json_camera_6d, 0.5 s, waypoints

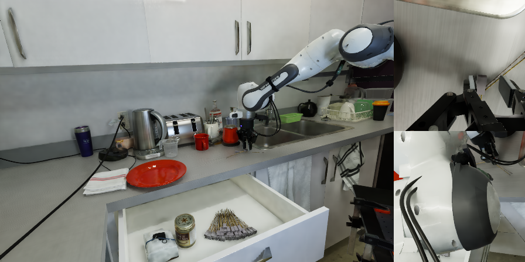R 273 90 1033, 8 97 24, 53 16 -83, 35. Camera 383, -7 -97 -24
{"arm": {"position": [0.273, 0.090, 1.033], "rotation": [0.843, -0.193, 0.503, 0.533, 0.164, -0.830], "gripper": 0.035}}

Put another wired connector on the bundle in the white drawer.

{"arm": {"position": [0.269, 0.096, 1.038], "rotation": [0.850, -0.187, 0.493, 0.522, 0.171, -0.835], "gripper": 0.022}}
